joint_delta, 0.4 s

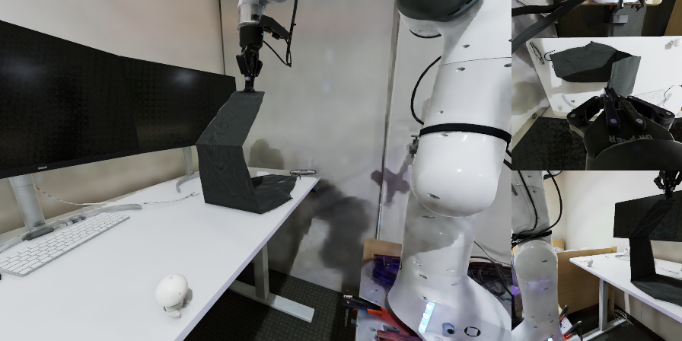R joints -9 -6 -5 -82 0 83 -12, 510 -122 416, 11 -2 -99, 1 100 -2, 9. Camera 133 525 300, 48 -84 -24, -87 -48 -4

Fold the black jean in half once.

R469565465565523492444491
